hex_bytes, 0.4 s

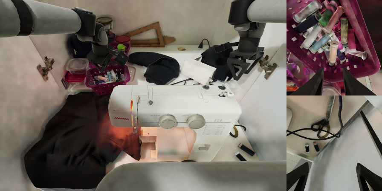R 369 333 430, 14 96 -25, 81 4 58, 69. L -179 358 513, -15 97 16, -32 11 -94, 28. Base. Camera 558, -1 72 69, 100 1 0

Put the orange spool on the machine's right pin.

8008008008008008003927E07F78B97EB7EB89FB02800800800
